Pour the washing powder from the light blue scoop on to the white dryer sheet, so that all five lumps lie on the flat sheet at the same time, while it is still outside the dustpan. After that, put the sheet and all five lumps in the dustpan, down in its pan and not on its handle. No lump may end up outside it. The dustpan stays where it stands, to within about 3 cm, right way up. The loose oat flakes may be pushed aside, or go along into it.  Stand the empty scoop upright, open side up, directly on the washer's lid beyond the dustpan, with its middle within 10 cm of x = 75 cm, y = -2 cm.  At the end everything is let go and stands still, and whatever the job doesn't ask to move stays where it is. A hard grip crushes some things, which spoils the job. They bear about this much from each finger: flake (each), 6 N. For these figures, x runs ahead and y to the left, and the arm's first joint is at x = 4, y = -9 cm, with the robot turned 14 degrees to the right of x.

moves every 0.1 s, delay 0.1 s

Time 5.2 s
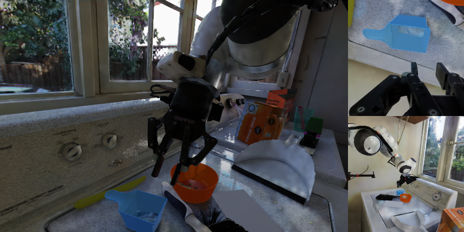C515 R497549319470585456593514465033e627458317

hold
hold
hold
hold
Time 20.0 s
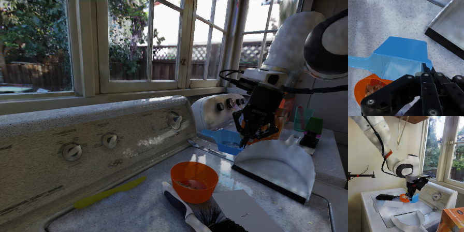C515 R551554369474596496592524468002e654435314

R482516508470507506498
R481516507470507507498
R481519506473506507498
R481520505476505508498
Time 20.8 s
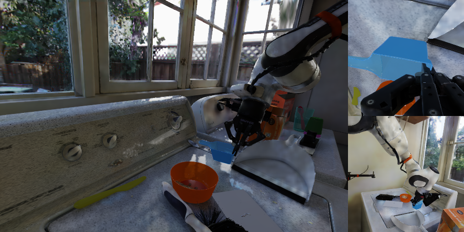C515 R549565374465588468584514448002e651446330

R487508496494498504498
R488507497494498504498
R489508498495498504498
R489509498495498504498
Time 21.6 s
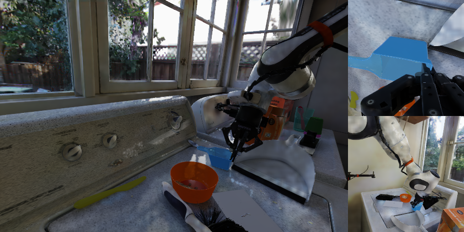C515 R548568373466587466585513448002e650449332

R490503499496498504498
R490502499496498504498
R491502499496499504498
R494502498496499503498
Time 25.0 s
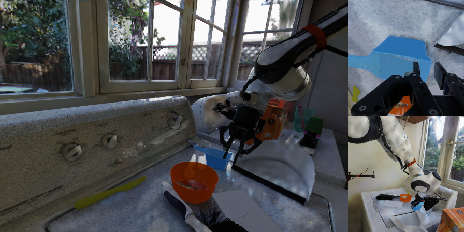C515 R546569373463585462585514449028e650451334

R500491501501502499500
R501480502501504498500
R502474501503509493500
R503471498505514489500
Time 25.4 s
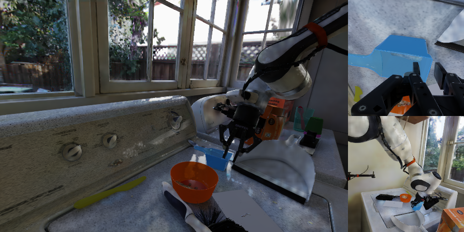C515 R545566374463585464583513445028e650449332

R504474492506517486500
R503479486507519485500
R502485480508520485500
R502490477508520484500
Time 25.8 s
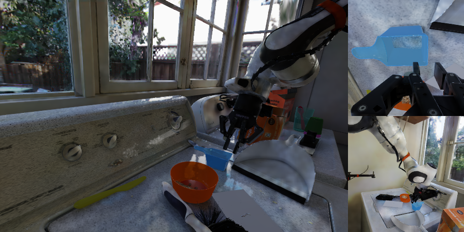C515 R544558370469591474573505431028e649443324

R501495472508521484500
R499498469508521485500
R498503466508521485500
R497506465507520486500
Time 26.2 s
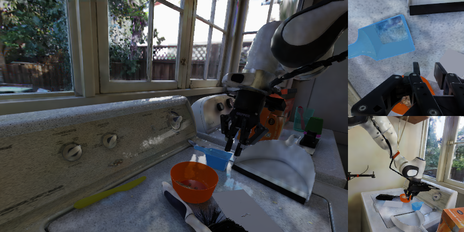C515 R543557362479596485559500419028e647439316

R499506477506515490500
R499509481505513491500
R500510486505513491500
R501511488505512491500
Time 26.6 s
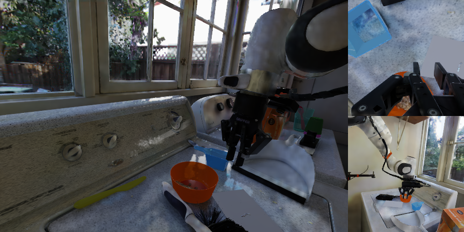C515 R541558352488599493543499410028e644438309

R500510490503509492500
R500511492502507493500
R502513495502506493500
R502515498502505493500
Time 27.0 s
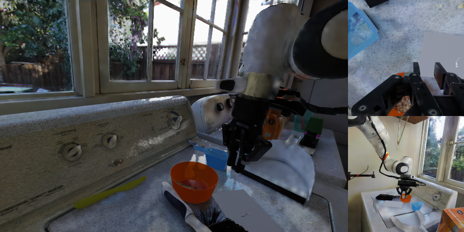C515 R540559347492600497535500406028e642438307

R501516498502505493500
R500515498501504493500
R499515498501504493500
R498513499501504493500
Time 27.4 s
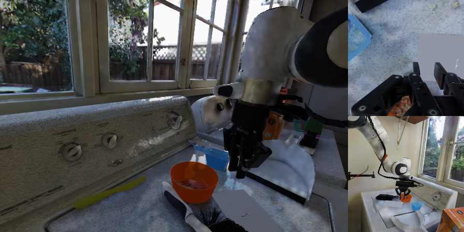C515 R541562345495600499529500404028e640439306

R498511501501502494500
R497508503501501495500
R498507504501500496500
R498506505500500496500
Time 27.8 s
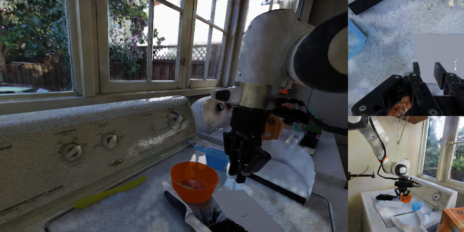C515 R541563344497600500527500404028e639440306

R499506505500499496500
R499506504500499496500
R498505504
R497504503
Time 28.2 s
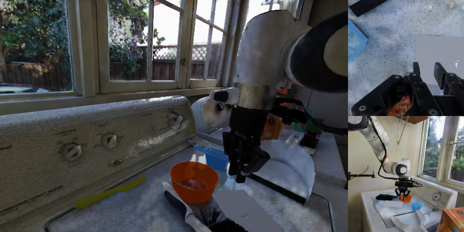C515 R541564345500600500527500404028e638441306

R498503501
hold
hold
R501498499
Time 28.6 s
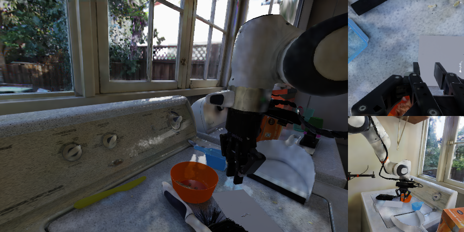C515 R540565346501600500528499404028e637442307

R501498499
R502498499
R502498499
R502498499
R502498499
R502498499
R502498499
R502498499
R502499499
R502499499
R502500499
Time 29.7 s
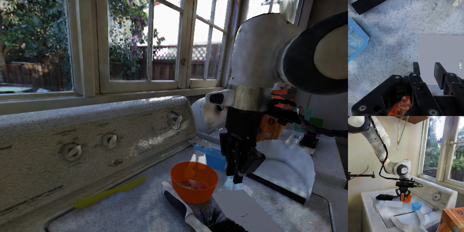C515 R540565346501600500528500404028e637442307

R502501499
hold
hold
hold
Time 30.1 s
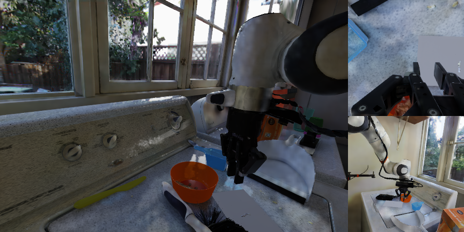C515 R540565346501600500528499404028e637442307

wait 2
R503511502
R506522504500501501500
R507530505
R504535506
R499532506
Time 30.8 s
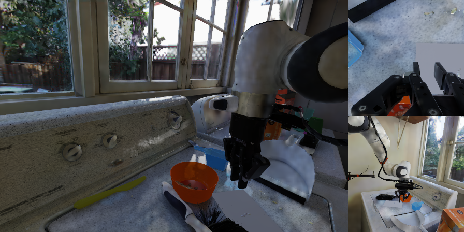C515 R544570345502600499527499404028e637442307

R496527505
R493518505
R492512506
R492508506501501502471
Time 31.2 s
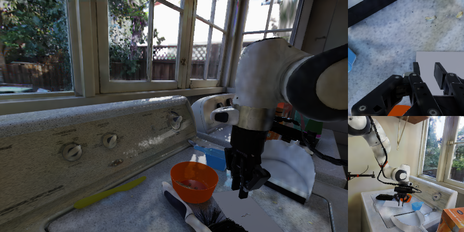C515 R545575345502600499527498404028e635444308

R492507506501501502471
R493507505501501502475
R493507505501500502484
R494507505501500502491
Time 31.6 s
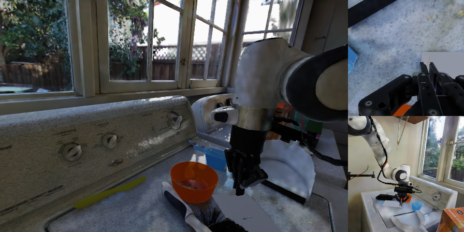C515 R544575346501600499526499403009e635444308

R495507504500500501491
R497507503500500501491
R497507502
R497507502
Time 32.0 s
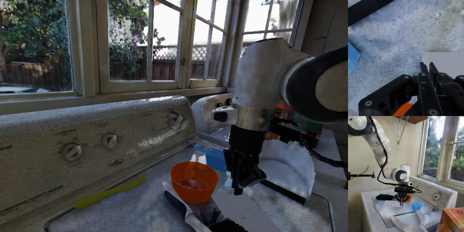C515 R543575346500600500526500403009e635444309

R498507502
R498507502
R505505501500503500491
R511503500500506500491
R512503500500506500491
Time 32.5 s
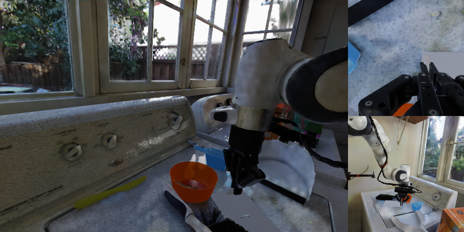C515 R543575347500600500525500403009e635444309

R521497499500508500491
R530490497499510499491
R529490497499508499491
R524490496499506499491
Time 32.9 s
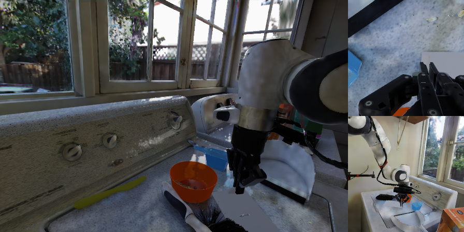C515 R547575347500600501517501401009e636443308

R516491495499503500491
R509491494
R506491494
R505490495
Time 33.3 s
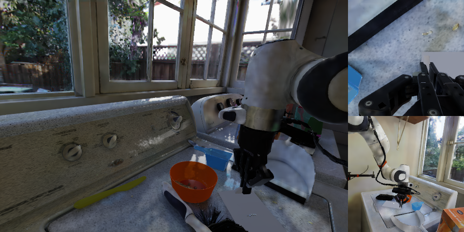C515 R550575347501600501515500401009e638441308

R505491495
R503493496
R502496496
R501499498
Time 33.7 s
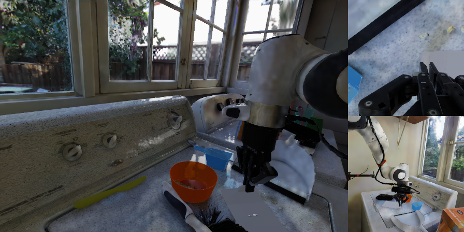C515 R551572346500600500514500401009e640440307

hold
R499502499
R498502500
R498502500
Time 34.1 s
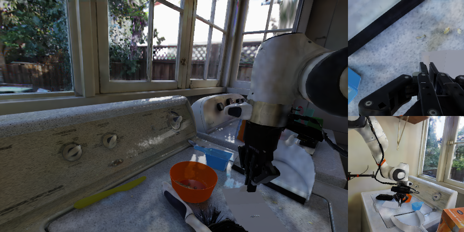C515 R551572346500600500513500401009e640439306

R498502500
R498502500
R498501500
R498501500
R498501501
R498501501
R498501501
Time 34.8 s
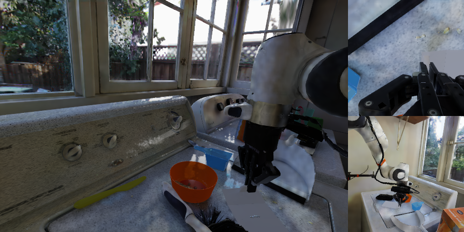C515 R551572346500600500514500401009e640439306

R498501501
R498501501
R498501501
R498500501
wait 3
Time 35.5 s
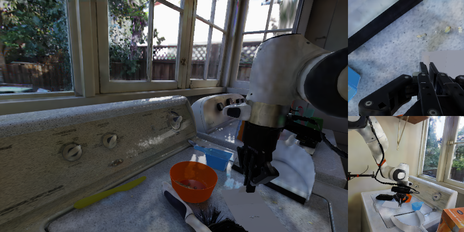C515 R551572346500600500514500401009e640439307

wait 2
R507497504500503500491
R513494508500506500491
R523493515500512500491
R533492519500517500491
R541492520500522500491
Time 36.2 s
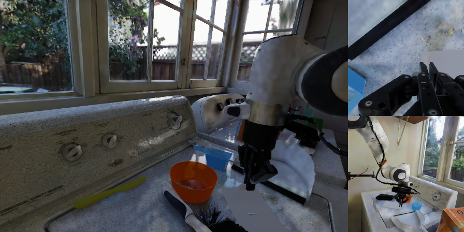C515 R553572350500600499507499400009e641439307

R545492519501526500491
R545492516501528500491
R543493512501529500491
R541493508501529501491
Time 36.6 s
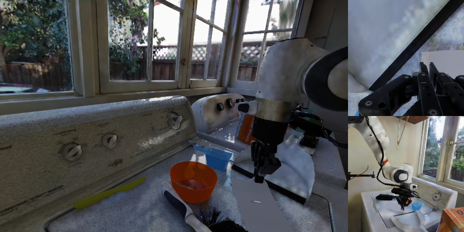C515 R564572357501600499482499402009e644437307

R540494506501529501491
R539494505501530501491
R538494505501530501491
R538494505501530501491
